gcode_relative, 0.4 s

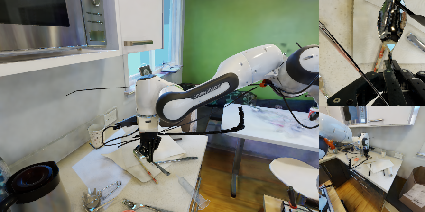R 631 -10 83, 0 -1 -100, -27 -96 1, 6. Camera 331 530 556, 40 -84 -36, -91 -42 0

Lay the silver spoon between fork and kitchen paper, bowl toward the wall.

G91 G1 X-16.6 Y39.8 Z-1.0 A-0.3 B-0.2 C11.1 S0.0
